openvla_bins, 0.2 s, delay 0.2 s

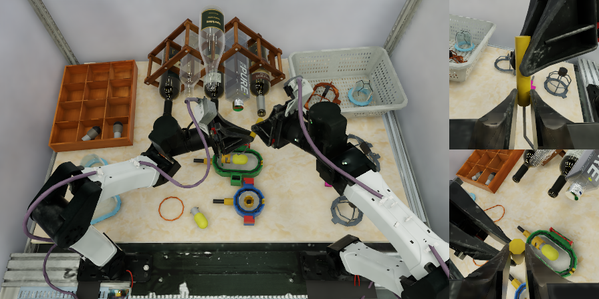R 82 -59 799, -68 -46 57, 73 -35 58, 14. L 59 -36 823, 96 -25 -7, 16 76 -63, 14. Camera 957, -4 -48 -87

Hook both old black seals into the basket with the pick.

128 128 128 128 129 127 0 128 128 128 128 128 128 79
